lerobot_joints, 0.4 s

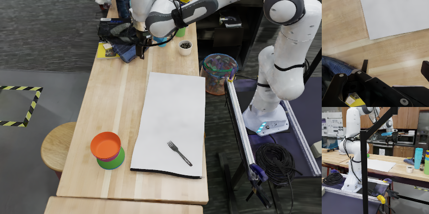R joints 4 2 -25 -117 -7 122 6, 523 -233 221, -1 -13 -99, 41 90 -13, 88. Camera 515 693 1012, -4 -60 -80, -100 7 0
{"j1.pos": 3.8, "j2.pos": 2.2, "j3.pos": -25.4, "j4.pos": -116.8, "j5.pos": -7.4, "j6.pos": 121.9, "j7.pos": 6.1, "grip.pos": 100}

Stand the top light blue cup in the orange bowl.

{"j1.pos": -4.8, "j2.pos": 8.5, "j3.pos": -32.2, "j4.pos": -106.4, "j5.pos": 1.4, "j6.pos": 116.6, "j7.pos": -2.4, "grip.pos": 100}
